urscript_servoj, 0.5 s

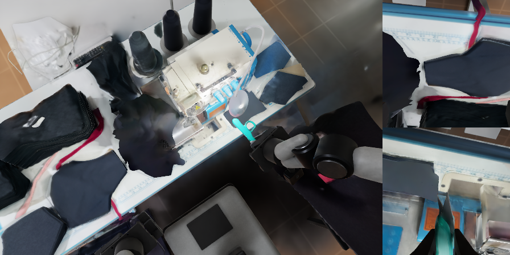R joints -71 89 -91 -131 -87 -29 -30, 313 -252 162, 42 0 -91, -16 98 -8, 13. L joints -102 64 -113 -129 -45 -8 -47, 313 139 195, 36 2 -93, -11 99 -2, 89. Camera 320 -45 842, 18 -12 -98, -56 -83 0
servoj([-1.2420, 1.5521, -1.5919, -2.2879, -1.5156, -0.5073, -0.5237]) # right
rq_move(218) # right
servoj([-1.7746, 1.1173, -1.9670, -2.2493, -0.7820, -0.1410, -0.8161]) # left
rq_move(3) # left

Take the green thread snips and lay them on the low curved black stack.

servoj([-1.2653, 1.4944, -1.5951, -2.3248, -1.6391, -0.5770, -0.4860]) # right
rq_move(237) # right
servoj([-1.8126, 1.0984, -1.9769, -2.2415, -0.9099, -0.2474, -0.7389]) # left
